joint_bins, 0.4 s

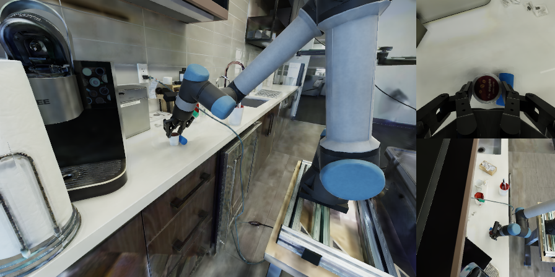R joints -177 -74 121 -165 -99 16, 579 130 57, 48 -13 -87, -26 -97 0, 45. Camera 108 650 334, 46 -79 -40, -85 -52 5

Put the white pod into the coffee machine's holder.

131 109 118 157 127 131 18
